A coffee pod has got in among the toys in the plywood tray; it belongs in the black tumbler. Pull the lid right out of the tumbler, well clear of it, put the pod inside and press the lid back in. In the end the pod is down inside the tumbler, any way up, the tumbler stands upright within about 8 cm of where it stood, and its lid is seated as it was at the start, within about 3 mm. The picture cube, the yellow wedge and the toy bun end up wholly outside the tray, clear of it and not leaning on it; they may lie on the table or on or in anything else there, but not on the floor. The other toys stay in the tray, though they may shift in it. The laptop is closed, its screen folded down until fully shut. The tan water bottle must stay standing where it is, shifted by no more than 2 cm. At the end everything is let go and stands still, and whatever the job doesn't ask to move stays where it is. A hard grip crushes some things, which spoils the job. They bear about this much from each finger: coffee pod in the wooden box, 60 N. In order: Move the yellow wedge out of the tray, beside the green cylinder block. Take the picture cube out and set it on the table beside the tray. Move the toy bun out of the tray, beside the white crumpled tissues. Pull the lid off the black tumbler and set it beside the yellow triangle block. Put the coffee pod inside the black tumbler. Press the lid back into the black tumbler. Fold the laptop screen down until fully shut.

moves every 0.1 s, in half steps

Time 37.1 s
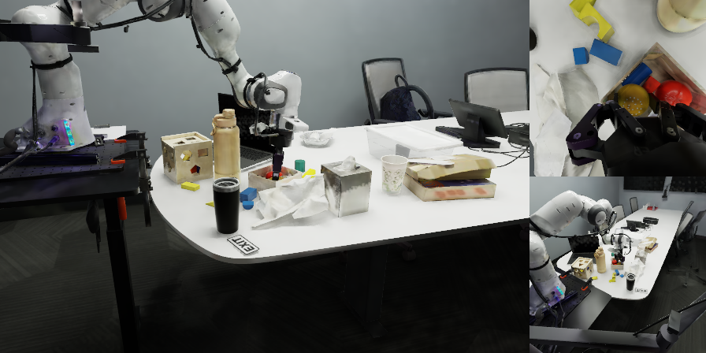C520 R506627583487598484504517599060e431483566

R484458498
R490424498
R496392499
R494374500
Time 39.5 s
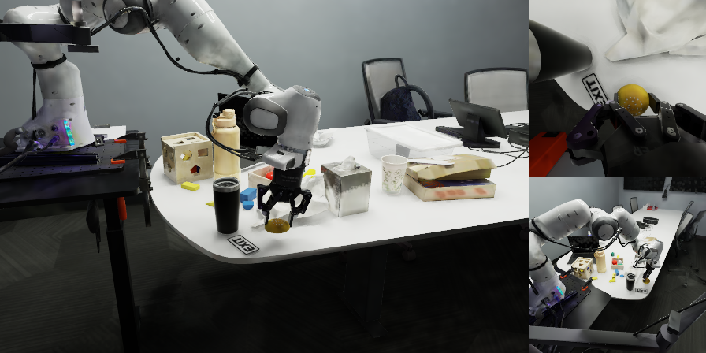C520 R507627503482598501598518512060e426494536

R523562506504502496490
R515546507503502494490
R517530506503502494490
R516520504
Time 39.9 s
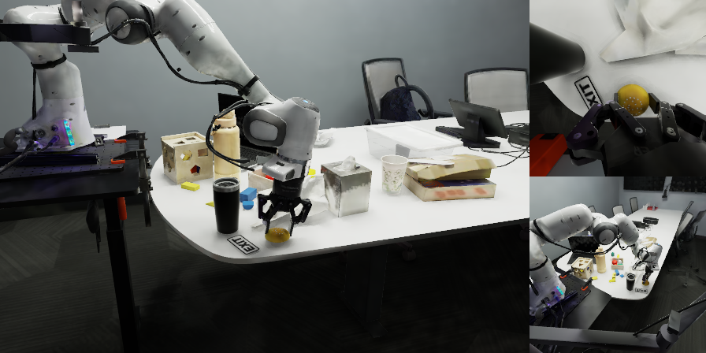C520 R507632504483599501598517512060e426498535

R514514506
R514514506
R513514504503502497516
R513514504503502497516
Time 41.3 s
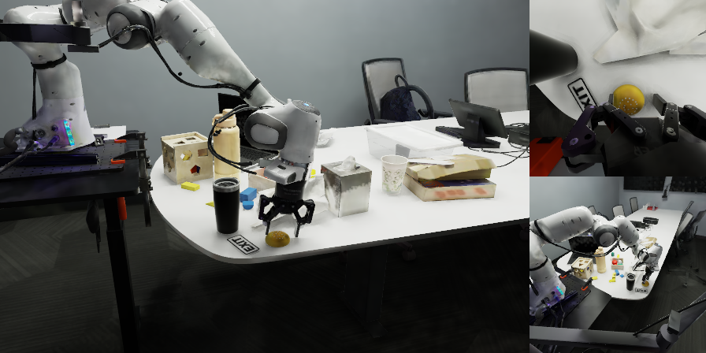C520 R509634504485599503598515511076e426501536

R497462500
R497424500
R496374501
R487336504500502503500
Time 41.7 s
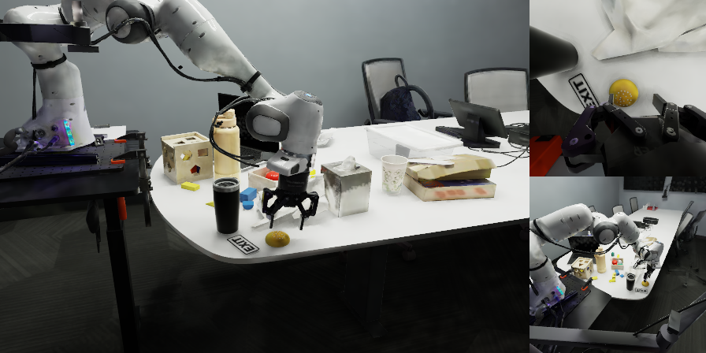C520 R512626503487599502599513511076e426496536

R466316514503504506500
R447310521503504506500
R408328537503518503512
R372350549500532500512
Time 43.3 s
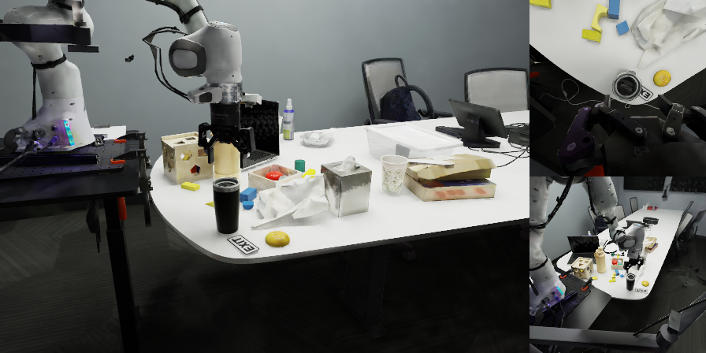C520 R475591516500600500592500462088e400441546

R483490514
R483488514
R484488513
R489490508
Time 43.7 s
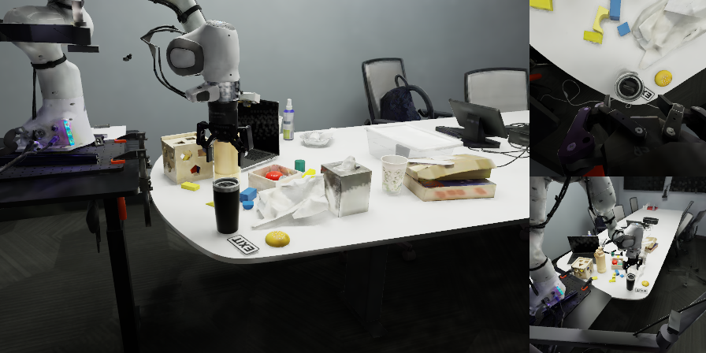C520 R473590517500600500592500461088e399440547

R493494504
hold
hold
R503504497
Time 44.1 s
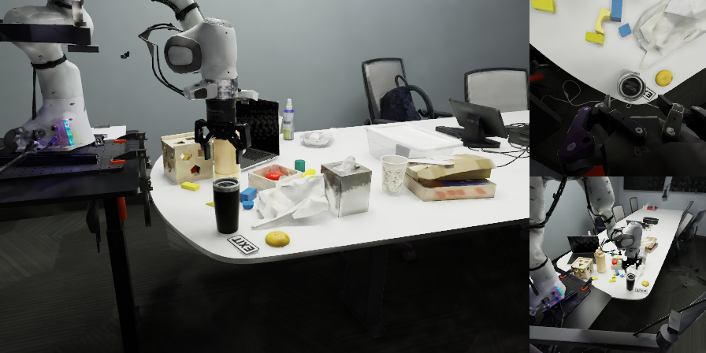C520 R472589518500600500592499460088e398439548

R503504497
R503504497
R503504497
R503504497
R503504497
R503504497
R503504497
R509526497
R511548497
R514560497
R514562497
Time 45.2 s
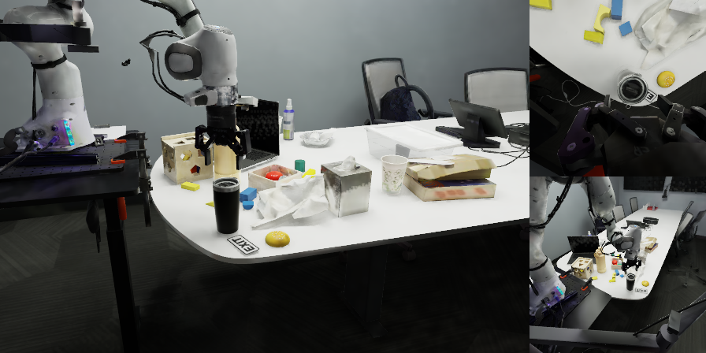C520 R472594518500600499592499461088e400442546

R514552497
R511542497
R509530497
R507522499
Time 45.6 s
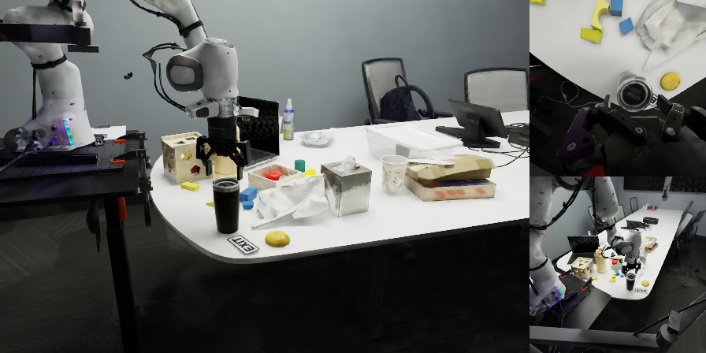C520 R472600518500600500592500461088e404446545

R506514497
R507508499
R509504497
R509502497
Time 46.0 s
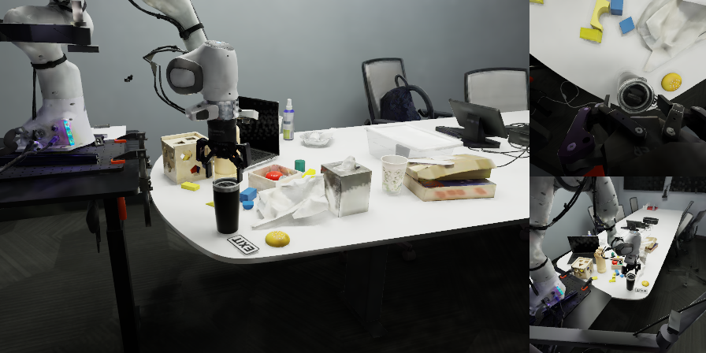C520 R472602518500600500592500461088e405447544

R509502497
R506502497
R506502497
hold
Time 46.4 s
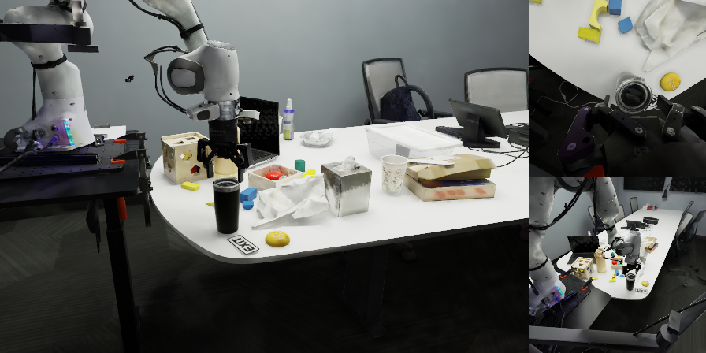C520 R473602518501600499592499461088e405447544

hold
hold
hold
hold
hold
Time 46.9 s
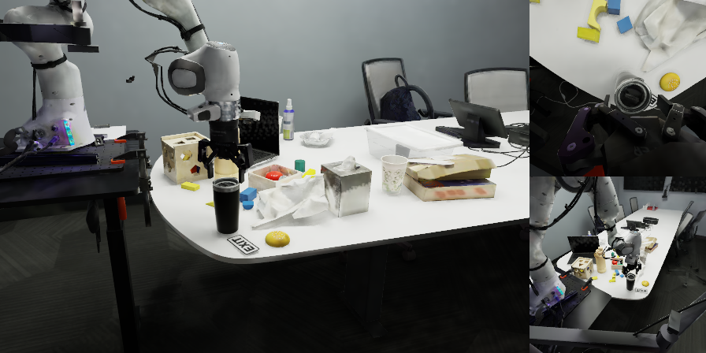C520 R474602518501600499592499461088e406447544

R499498501501500501470
R499500501501500501470
R499500501501500501474
R497500503501500501484
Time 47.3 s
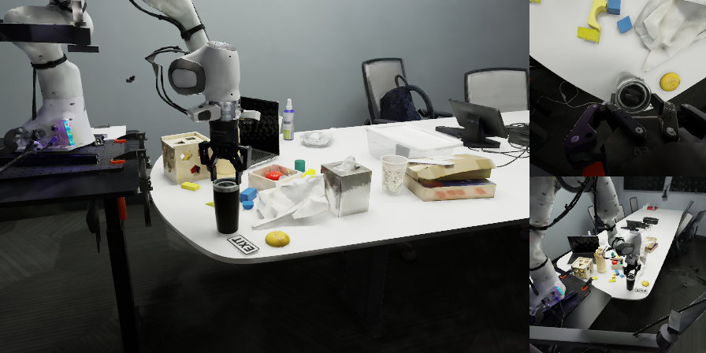C520 R474602518500600499592499461070e406447544

R499500501500500500488
R499500501500500500488
R499500501500500500518
R499498501500500500519
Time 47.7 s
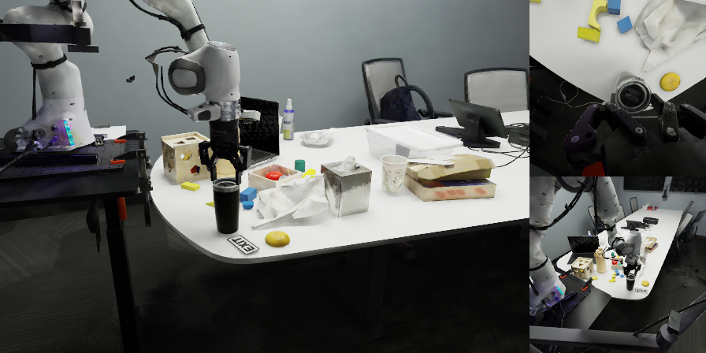C520 R473602518500600499592500461074e406447544

R499498501500500500518
R499498501500500500510
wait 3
R499496501
R499494501
R499494501
R499494501
R499494501
R497494500
R497494500
R497494500
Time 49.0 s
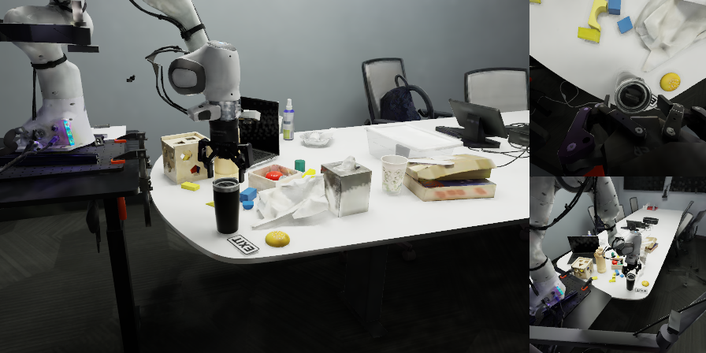C520 R473602518500600499592500461088e406447544

R497496500
hold
hold
hold
hold
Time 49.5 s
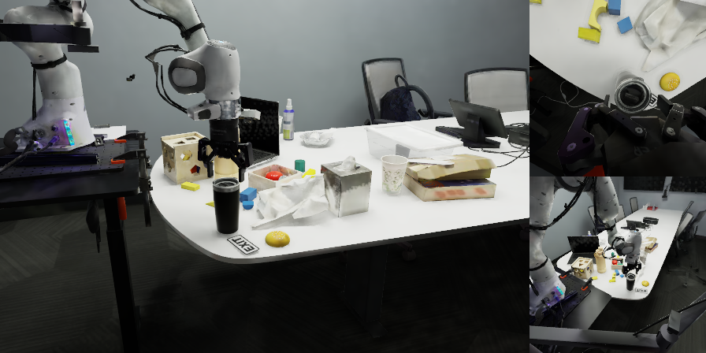C520 R473601518500600499592500461088e405447544

hold
hold
hold
hold
R501500499500500500470
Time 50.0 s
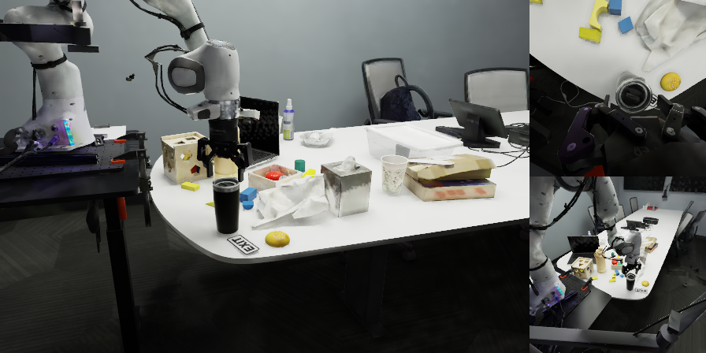C520 R473601518500600499592500461086e405447544

R501500499500500500470
R501502499500500500474
R501502499500500500483
R501502499500500500493
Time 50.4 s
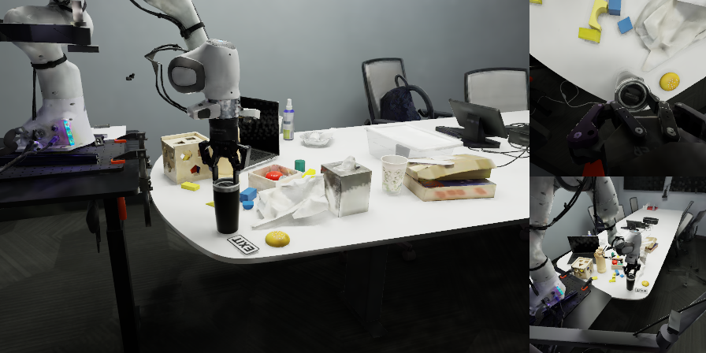C520 R473601518500600499592500461058e405447545

R500504500
R500504500
R500504500
R500504500
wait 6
R501504499500500500530
R501502499500500500530
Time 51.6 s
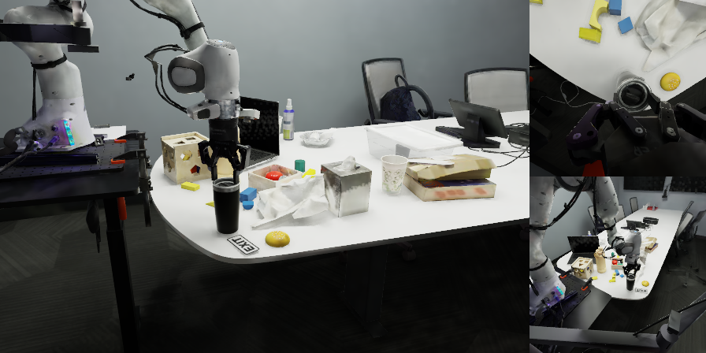C520 R473601518500600499592500461066e405447545

R501502499500500500527
R504498499500500500517
R506496497499500499508
R506496497
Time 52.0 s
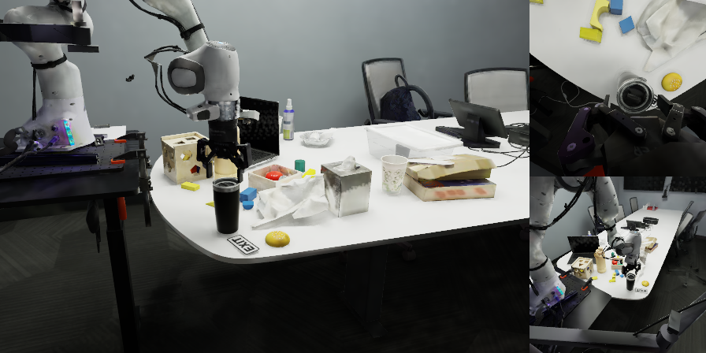C520 R473602518500600500592500461088e405447544

R506496497
R504496499
R503498500
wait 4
R500502500
hold
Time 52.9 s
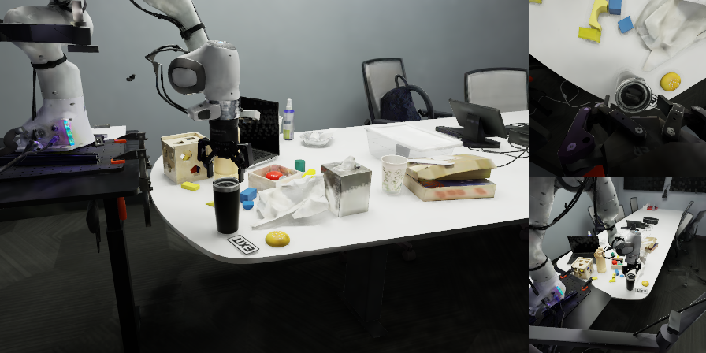C520 R473601518500600499592500461088e405447545

hold
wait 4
R499502501500500500470
R499502501500500500470
R499502501500500500474
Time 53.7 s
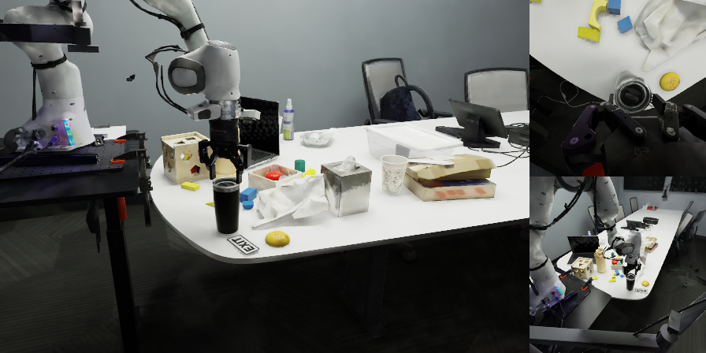C520 R473601518500600499592499461070e405447545

R499502501500502500483
R499502501501502501493
R496506501
R496506501
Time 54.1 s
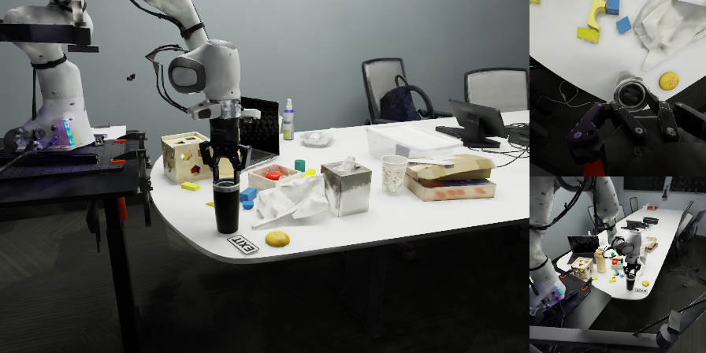C520 R474601518501600499592499460058e405447545

R496506501
R496506501
R496506501
R496506501
R496506501
R496506501
R496506501
R496506501
R496506501501500501522
R494506503501500501522
R496506501501500501519
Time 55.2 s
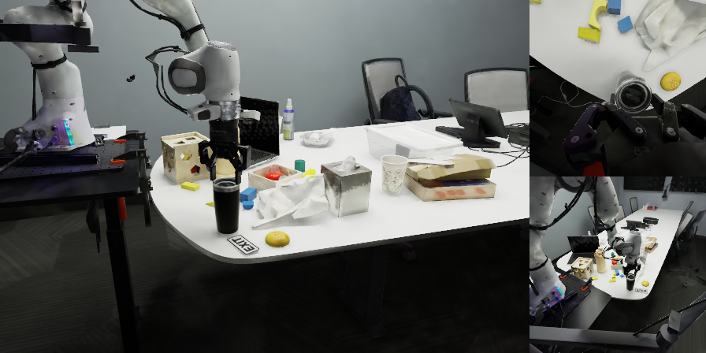C520 R473602518500600499592500460075e406447545

R500500500500500500509
R504494499
R504494499
R504494499
R504494499
R504494499
R504494499
R504494499
R504494499
R504494499
R504494499
R504494499
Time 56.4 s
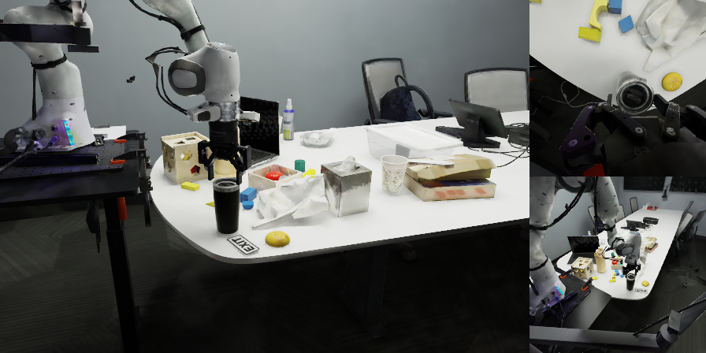C520 R473602518499600499592500460080e406447544

R504494499
R503494500
R501496499
R500496500
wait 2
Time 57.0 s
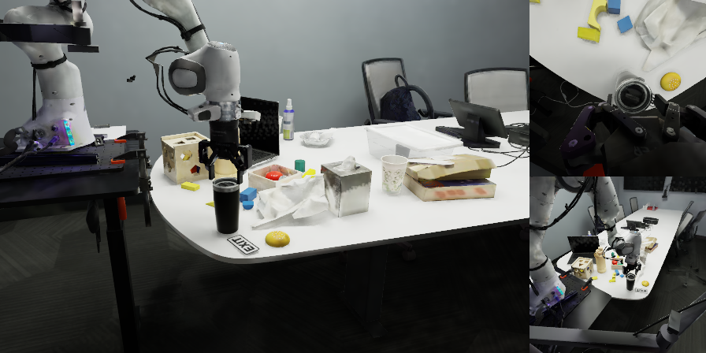C520 R473602518500600499592500460080e406447544

hold
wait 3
R497500503500500500508
R499500501500500500508
R499500501500500500506
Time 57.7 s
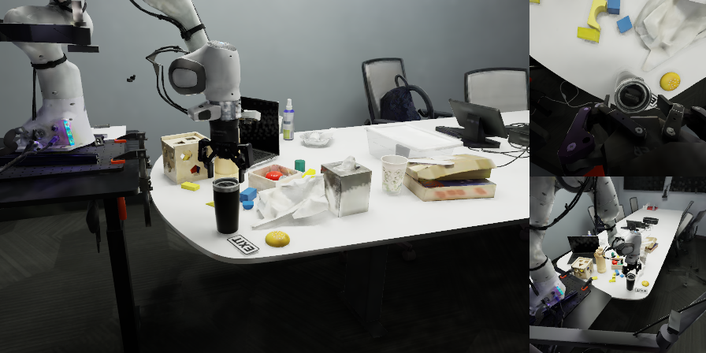C520 R474602518500600499592500460088e406447545

hold
hold
hold
R499500501500500500470
R499500501500500500470
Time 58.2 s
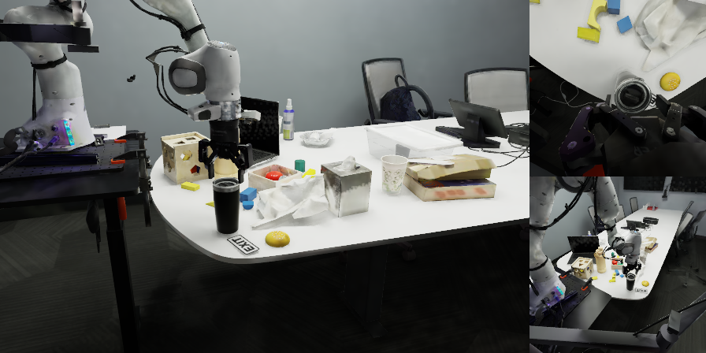C520 R474602518500600499592500460079e406447545

R497500500500500500474
R497500500500500500484
R496502501501500501491
R496506501
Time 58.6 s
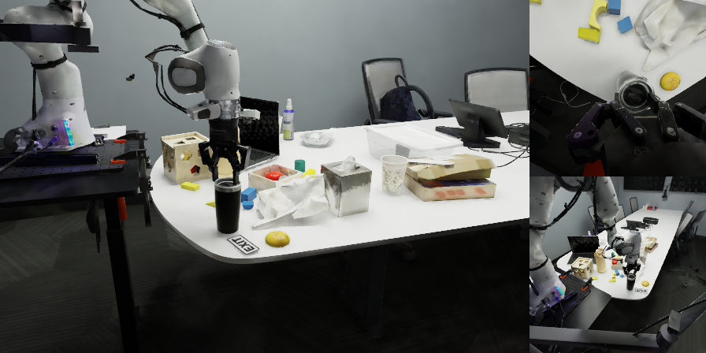C520 R473601518500600499592499460058e405447545

R500504500
R504502499
R504502499
R504502499
R504502499
R504502499
R506502497
R506502497
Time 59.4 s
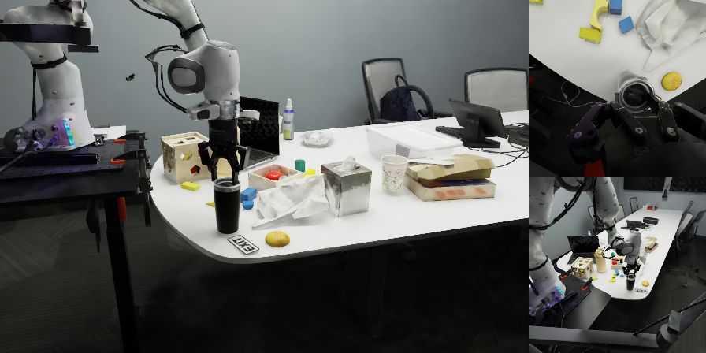C520 R473601518499600499592500460058e405447545

R506502497
R504504499
R503504500
hold
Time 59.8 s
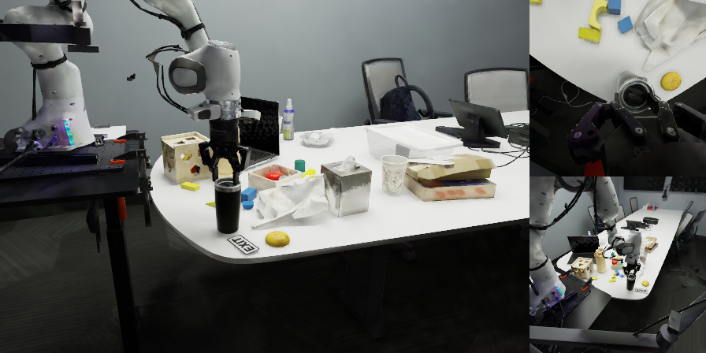C520 R473601518499600499592500460058e406447545

hold
hold
R500504500500500500531
R500504500500500500531
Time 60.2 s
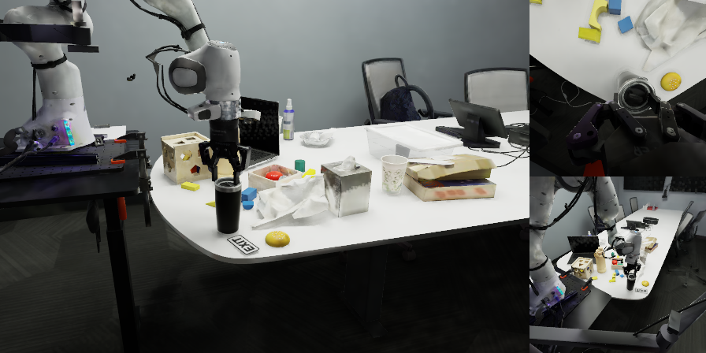C520 R473602518499600499592500460065e406447545

R500504500499500499527
R501500499500500497518
R503496500500500497509
R503496500
